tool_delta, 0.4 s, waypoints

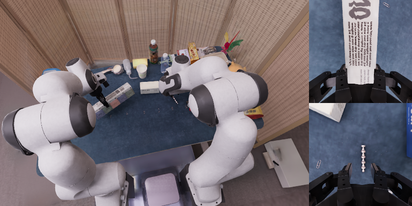R 112 1017 586, -2 100 -1, 88 2 47, 38. L -312 970 503, 23 96 -15, 55 -26 -79, 41. Camera 1101, -2 89 46, 100 2 0

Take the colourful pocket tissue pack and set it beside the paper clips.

R504502503497500498499 L407418498521485538460
